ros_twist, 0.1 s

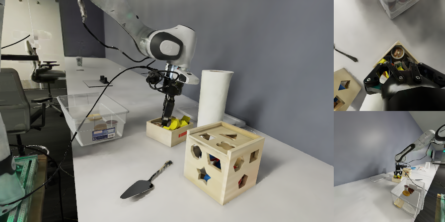R 537 53 69, -18 7 -98, 40 92 -1, 52. Camera 209 -628 359, 42 85 -31, 90 -43 5

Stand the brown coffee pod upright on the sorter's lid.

twist: {linear: {x: 0.000, y: 0.000, z: 0.000}, angular: {x: 0.00, y: 0.00, z: 0.00}}
gripper: {position: 0.052}
